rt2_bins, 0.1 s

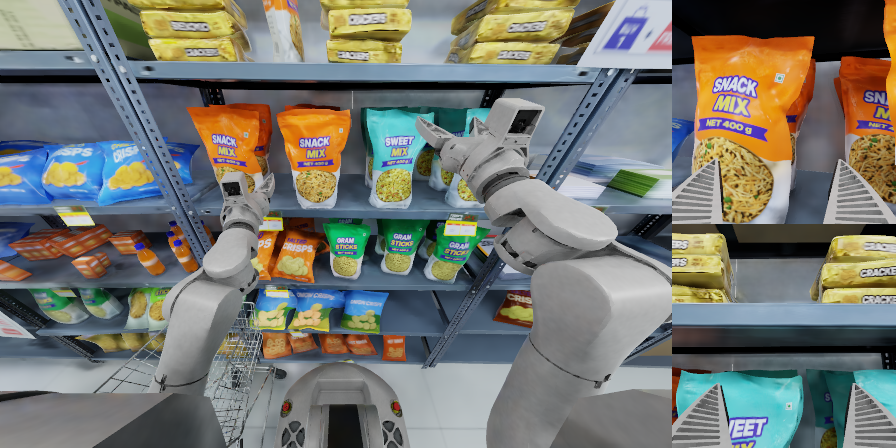R 392 -237 259, 96 -2 29, -1 -100 0, 119. L 445 277 104, 96 23 14, 23 -97 1, 109. Base. Camera -110 23 299, 84 0 -54, 0 -100 0

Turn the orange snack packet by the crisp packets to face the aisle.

0 128 128 128 128 128 128 0 114 128 137 128 129 127 0 128 128 128
